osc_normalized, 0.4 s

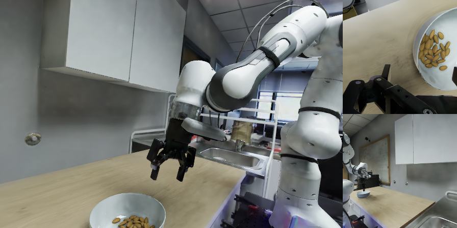R 325 349 287, 8 20 -98, 37 91 21, 88. Camera 84 736 496, 54 -84 -5, -83 -54 10

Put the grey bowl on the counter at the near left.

done
